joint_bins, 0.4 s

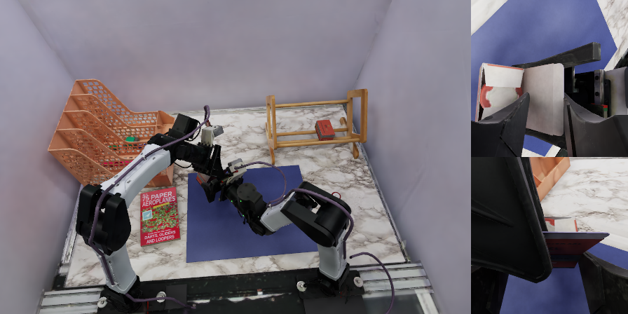R joints 48 109 39 67 13 16, 346 35 107, 82 57 -6, 54 -80 -27, 82. L joints -28 108 91 -40 36 -4, 345 20 158, 12 -71 -69, -59 -61 52, 39. Camera -127 -18 934, 56 -2 -83, -7 -100 -2

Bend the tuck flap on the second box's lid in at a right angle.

128 128 128 127 127 128 202 136 136 136 123 131 136 115
